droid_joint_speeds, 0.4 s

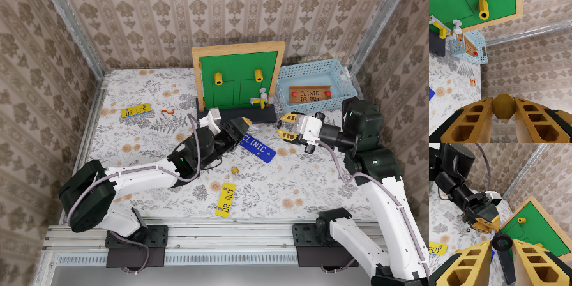R joints 11 45 55 -31 -49 -51, 210 -138 348, 46 85 -24, 79 -28 54, 23. L joints -56 81 42 35 -6 -79, 271 -52 262, 66 -75 -7, -10 -18 98, 23. Camera -181 22 950, 49 3 -87, 0 -100 -3

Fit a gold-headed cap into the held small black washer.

[0.06, -0.01, -0.01, 0.10, -0.04, 0.06, 1.00, -0.11, -0.10, -0.07, 0.26, -0.04, -0.12, 1.00]
